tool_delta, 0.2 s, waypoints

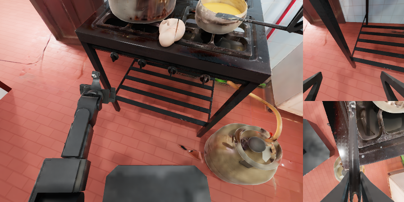R 406 223 382, -24 96 13, 57 3 82, 18. L -240 525 384, -8 55 83, 98 18 -2, 99. Base. Camera 360, 0 86 51, 100 0 0

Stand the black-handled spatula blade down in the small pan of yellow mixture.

R504502489496494515482 B500500500
